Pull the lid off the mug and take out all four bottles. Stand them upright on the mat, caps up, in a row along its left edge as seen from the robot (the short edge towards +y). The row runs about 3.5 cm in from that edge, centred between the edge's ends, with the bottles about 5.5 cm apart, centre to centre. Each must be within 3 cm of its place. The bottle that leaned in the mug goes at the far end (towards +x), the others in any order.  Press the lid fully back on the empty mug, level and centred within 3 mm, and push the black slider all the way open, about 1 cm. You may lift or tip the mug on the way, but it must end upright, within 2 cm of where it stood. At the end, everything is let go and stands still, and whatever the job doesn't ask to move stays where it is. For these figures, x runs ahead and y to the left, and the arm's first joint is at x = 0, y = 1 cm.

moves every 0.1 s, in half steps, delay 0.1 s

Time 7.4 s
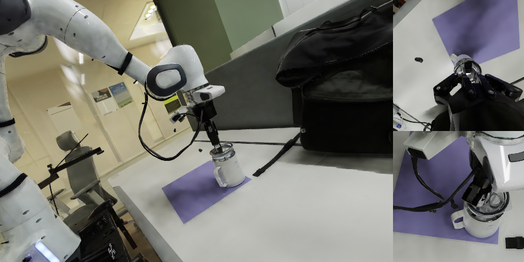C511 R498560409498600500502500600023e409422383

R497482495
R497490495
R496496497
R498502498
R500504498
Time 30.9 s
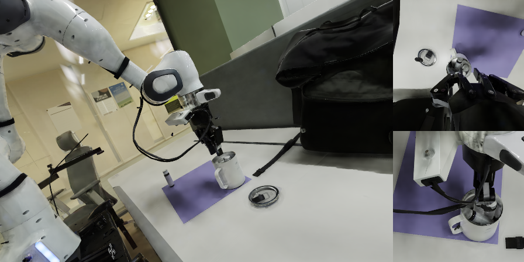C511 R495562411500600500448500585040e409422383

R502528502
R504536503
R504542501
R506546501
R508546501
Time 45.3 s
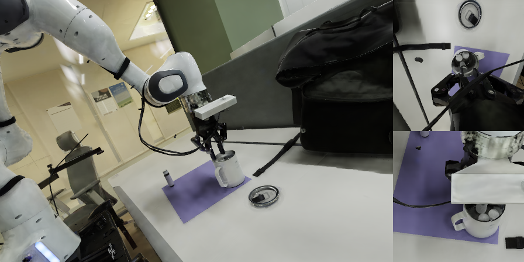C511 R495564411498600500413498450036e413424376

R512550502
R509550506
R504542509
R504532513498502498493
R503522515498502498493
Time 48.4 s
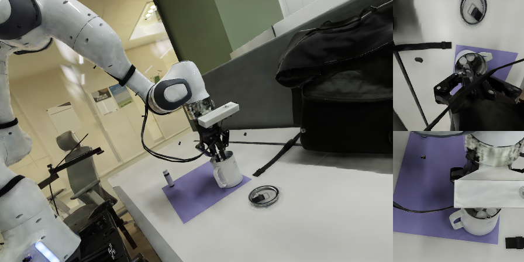C511 R496571413500600500412499452021e417427377

R500500500500500500479
R500500500500500500479
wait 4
R500484498
R503468494
R503432492
R504400491
R502352490
R499318492
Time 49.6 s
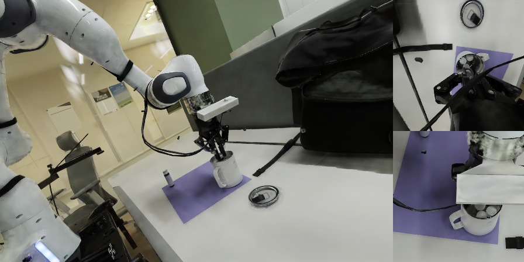C511 R498564412499600498412499452021e414424377

R474328511
R448354531
R402418568
R365474593
R340512609
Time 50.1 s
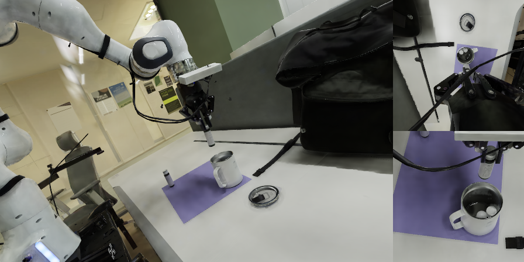C511 R493538418500600498413499452021e398414376

R331526614
R337526613
R344520608505504495490
R358528596505504495490
R372540587505504495490
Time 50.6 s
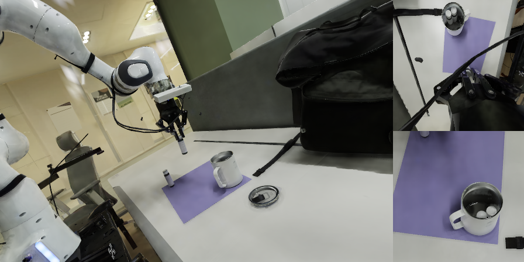C511 R464543441498600498413497450021e389412381

R408568558505504495490
R441596534505504497490
R475620514505504497490
R493636503504504499490
R504616501
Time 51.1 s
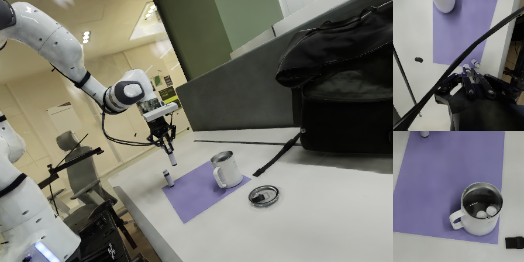C511 R448557451500600498413499451021e391413385

R504592503
R504560509
R508540514
R509520516505500497490
R510508514505500497490
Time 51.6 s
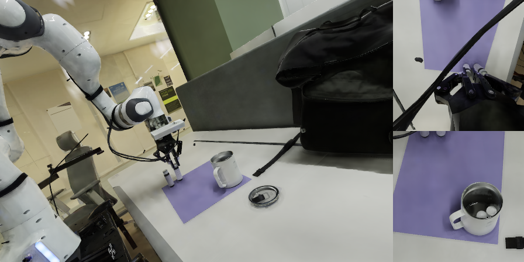C511 R447572450498600498413497451021e402420390

R508504512
R506504509
R506504509
R506504509
R505504507
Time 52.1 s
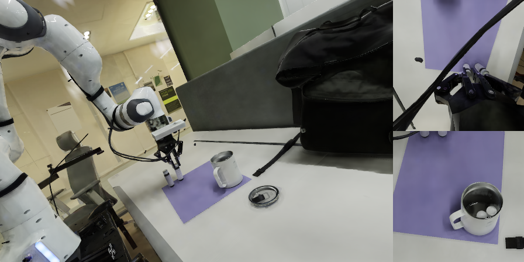C511 R448573451499600498413498451021e402420391

R503504505
R501504504
R500504502
hold
hold
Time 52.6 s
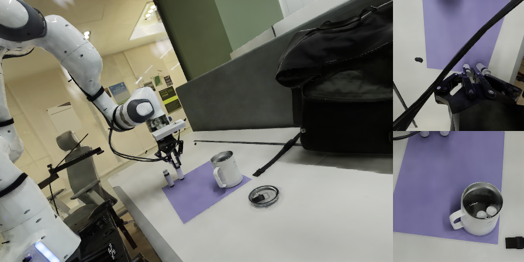C511 R449573452500600500413500451021e403421391

R498502500500500500515
R498502498500500500515
R498482498500500500515
R500460498500500500507
R508414491500502500500
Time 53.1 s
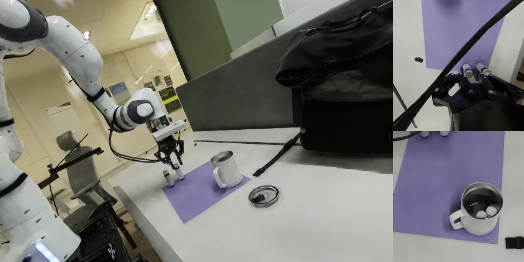C511 R449573452500600500413500451036e402420391

R513374482498506500500
R548378440498542502500
R579400401496576501500
R603436368498604502500
R614466352497616504500
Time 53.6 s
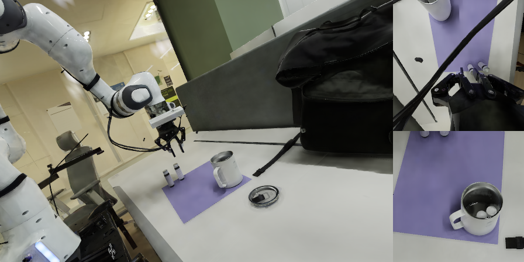C511 R459559446501600501403501474036e397416385

R618482353499622506500
R619488361499624506500
R619490373501626506504
R622492380503626507500
R611502392503618507506
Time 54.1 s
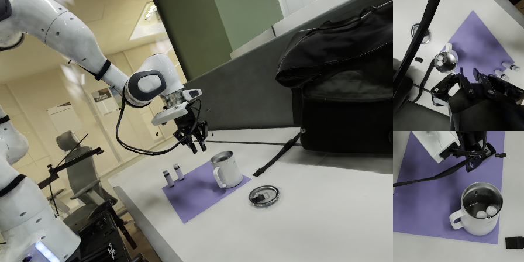C511 R484557417503600499414503551038e401416379

R603514403503610507500
R568526441503574507500
R535536476503542507500
R510524502505520507500
R498510512505510507500
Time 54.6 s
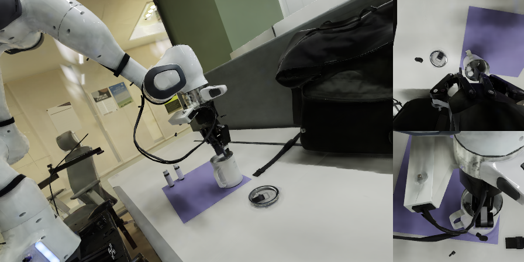C511 R500562401502600498452503587042e411422378

R497494514505506505500
R497486514506504503500
R494482511506502503500
R492484511
R490486508
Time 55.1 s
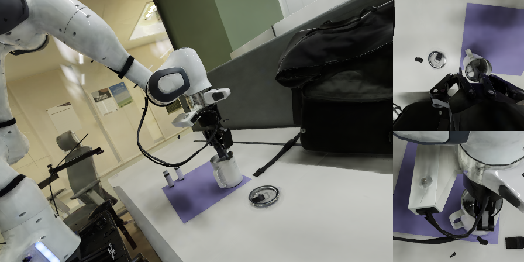C511 R501564401501600499454502589042e413424379

R491486504
R492488499
R493490495
R495494495
R496498497
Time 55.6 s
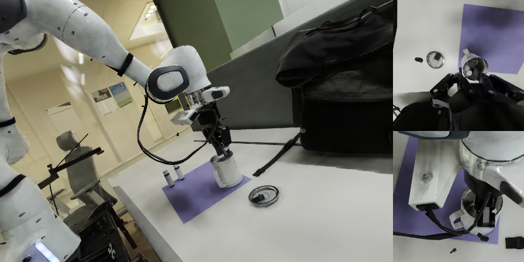C511 R500562403500600500455500589042e412423378

R496502499
R496502499
R496502499
R496502499
R496502499
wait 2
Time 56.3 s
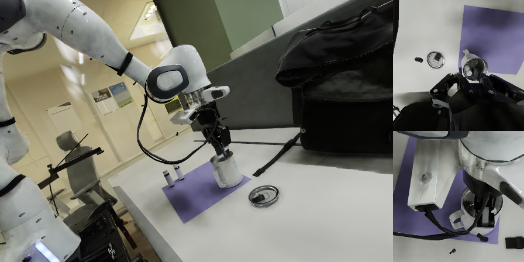C511 R500562402499600500454499589042e412423378

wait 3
R500508500500498498500
R500516500500494498500
R502526500
R504534501
R508540501
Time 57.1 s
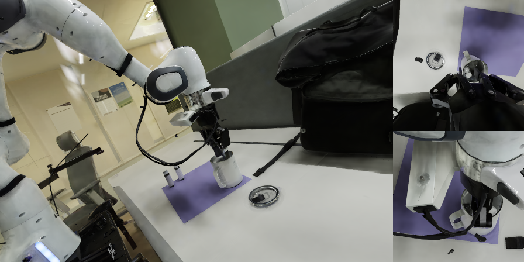C511 R499563402499600500453499588042e412423378

R510546502
R512546502
R512546502
R514536503
R514526503
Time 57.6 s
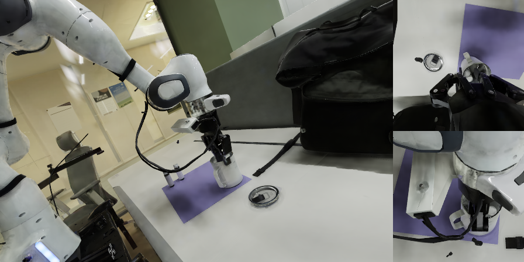C511 R498568402499600500452499588042e414425378

R515518505
R515514505
R515512505
R516512503
R514512503
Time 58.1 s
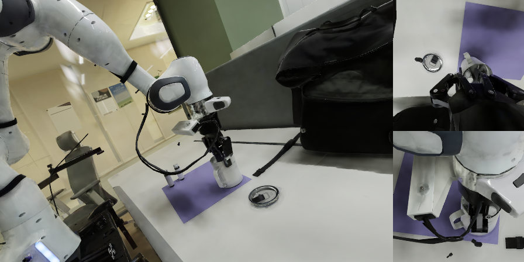C511 R498570402499600500452499588042e415426379

R512510502
R510508502
R508504501
R506500501
hold
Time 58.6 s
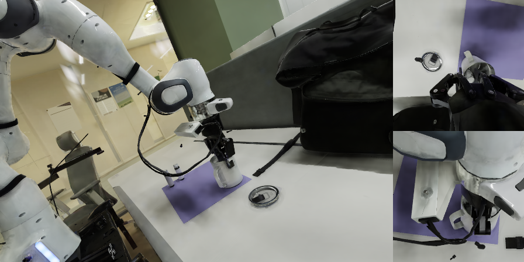C511 R500572402500600501452499588042e417427379

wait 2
R496498497
R496498497
R496498497
R496498497
R496498497
R496498497
R496498497
R496498497
R496498497
R496498497
R496498497
R496498497498502502460
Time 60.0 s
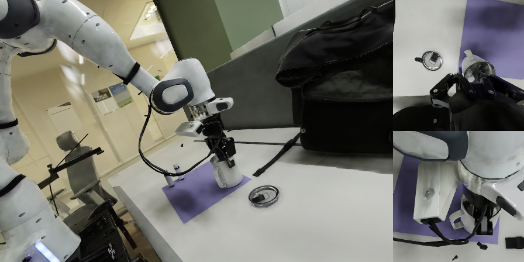C511 R500571403500600501452500588042e417427379

R496498497498502502460
R498498500500502500461
R500498500500502500471
R500498500500502500475
R500498500500502500475
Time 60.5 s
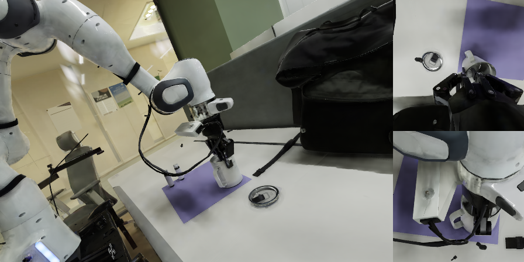C511 R500572402499600500452500587025e417427379

R500498500500502500475
hold
hold
hold
hold
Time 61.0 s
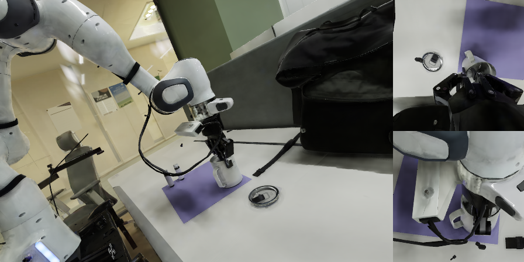C511 R500571402499600500452500588024e416427379

R502482500
R502466500
R499444496493494505490
R497424491488490510490
R496414479469474525490
R495412471452460538490
R498416465442452548490
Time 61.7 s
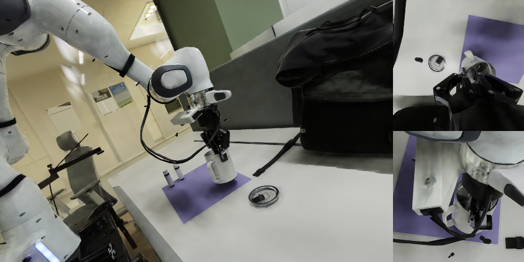C511 R497562399490599490446503584024e414425380

R504426466437448554490
R510440467437444556490
R514452466436442560490
R517458464436442562490
R515458464436444563490
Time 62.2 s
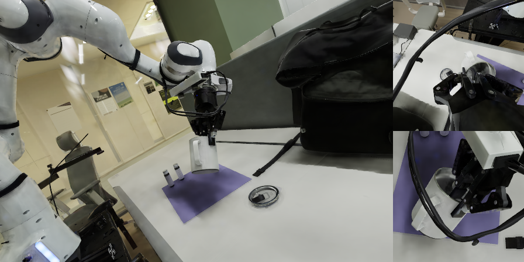C511 R492545389470578445420511559024e417430388

R516462470443450557490
R516464477450456552490
R516478489453494500490
R517490497457526447490
R516498503458546409490
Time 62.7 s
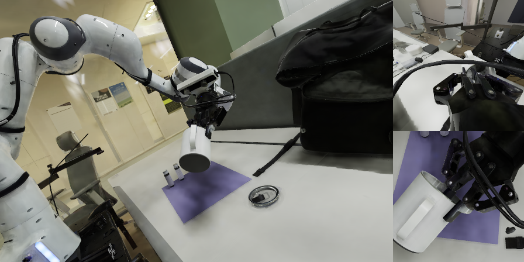C511 R492537383471545416408510537024e421441399

R513500504457556391490
R509504508458560383490
R504510513459562377490
R503516515460562375490
R505520515460560375490
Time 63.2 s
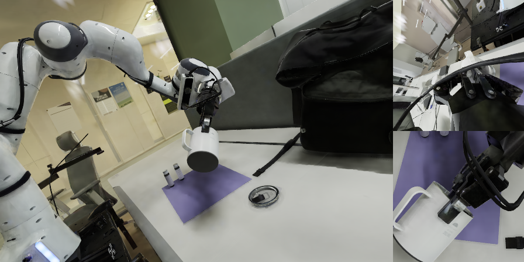C511 R493535382471541414460576550024e420443404

R508520514473542414490
R508522512484522452490
R513536519515498482490
R517552528542480495490
R517566540569462502490
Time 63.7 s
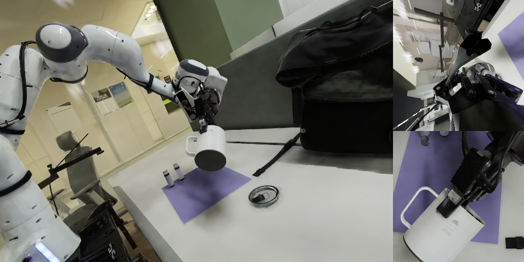C511 R494537384474544414508589544023e418442406

R506568544588450510490
R495566548599444514490
R487560548603440515490
R485558550603438513490
R484560552604436511490
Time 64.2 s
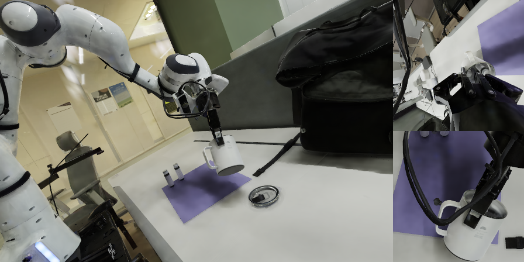C511 R501551392494583444487555582023e413430394

R486562552598438508490
R493562552593440505490
R495560538563458501490
R499556526535474496490
R504548525517484495490
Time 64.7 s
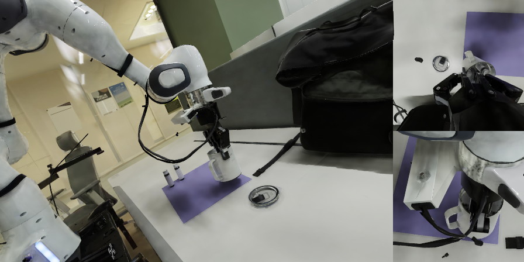C511 R500563398498600494457504590023e412423379

R505544529511490496490
R507538528509492497490
R509534520507494497490
R512524514507496497490
R514514513507496495490
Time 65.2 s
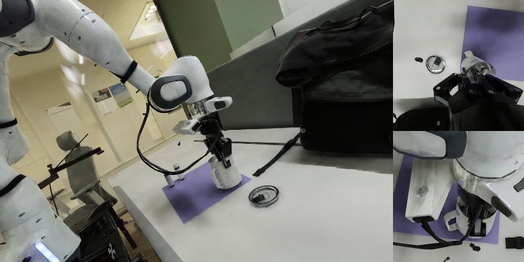C511 R498570399498600497454501589023e415426379

R514510515507496495490
R514510515507496495490
R514510515507496497490
R512510512507496497490
R510510512505496497490
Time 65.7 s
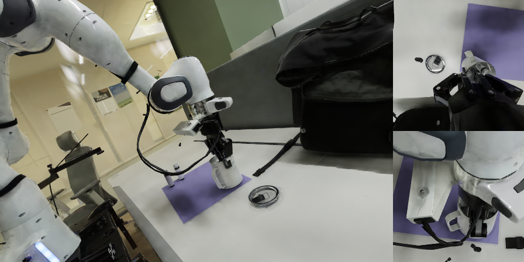C511 R499570400499600498453501588023e416426379

R509510508
R505508507
R503508505
R501506504
R499506504
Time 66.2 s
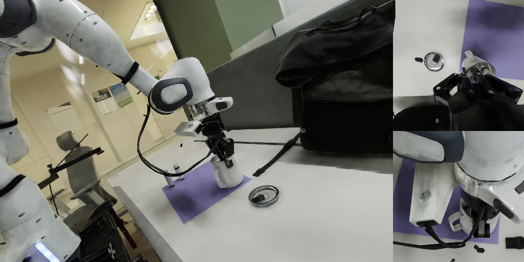C511 R500571401500600500452500588023e416427378

R499506504
R500506502
R500506502
R498506502
R498504500500500500514
R497502495500500500513
R497482495500500500513
R497460495500500500505
R499428492
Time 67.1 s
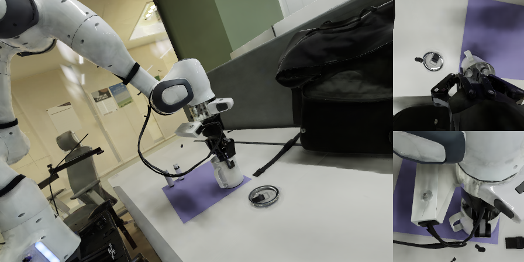C511 R500571402500600500452500588036e416427378

R496402489
R485408495497534504500
R475426504497568506500
R469452513497602506500
R464474518497622506500
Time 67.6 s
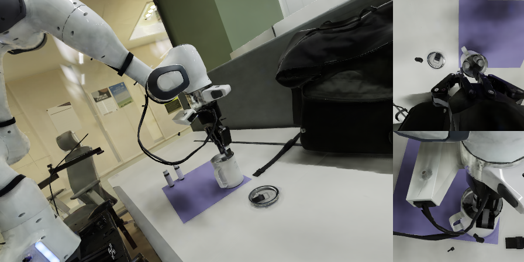C511 R502561403502600502469499595036e412423378

R462490521497634506500
R462500519497640506500
R463506516497634506500
R465510512497628506500
R473506501497590504500
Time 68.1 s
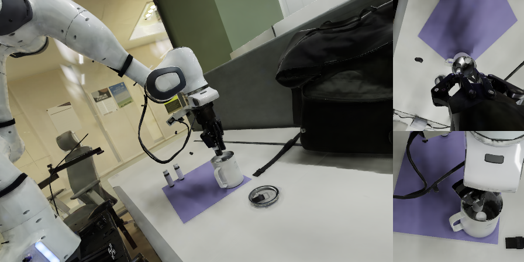C511 R499562411501600502549498587036e410423384

R479500492495552503500
R484494485496526501500
R489490482496514501500
R489490484498510502500
R488490486498508502500
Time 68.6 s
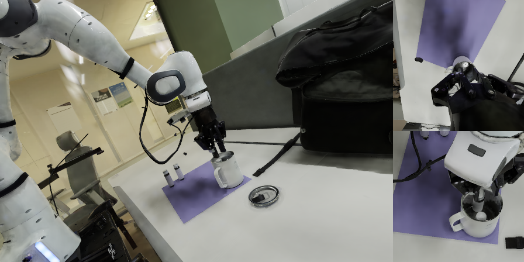C511 R497564412500600501571499570036e410423387

R486490489
R485490493
R486488497
R488488498
R492490499
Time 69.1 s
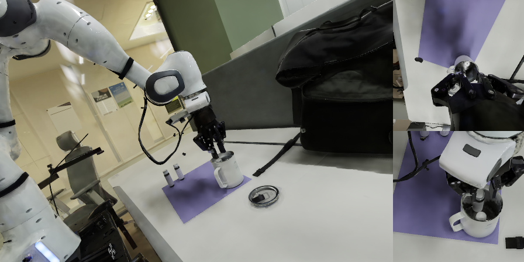C511 R496563410500600500574500568036e409423387

R496494497
hold
hold
R502504500
R502504500
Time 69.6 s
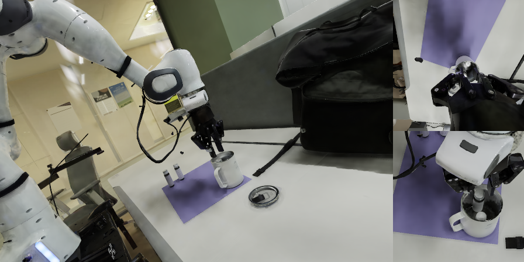C511 R495562410499600500574500568036e408422386

R502504500
R502504500
R502504500
R502504500
R502504500
R502504500
R502504500
R502504500
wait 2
R504500501
R504500501
R504498501
R504506503500506498500
R504514503500514498500
R503524505500514498500
R503532505500512498500
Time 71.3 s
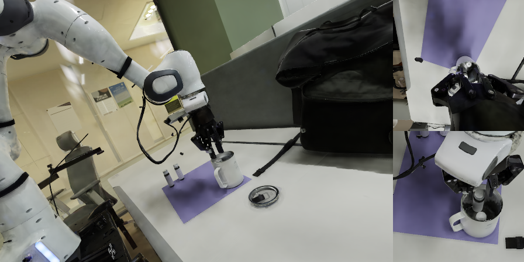C511 R495563410499600500575501566036e408422386

R503534505500510498500
R505536507500508498500
R505534507502508498500
R504532509502506498500
R502524511502506498500
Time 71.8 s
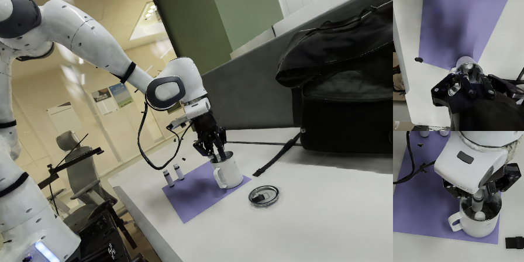C511 R495568409499600499576501565036e411425388

R499516514
R499508516502506498493
R497504518502506498493
R497502514502506498495
R500502512502506498500
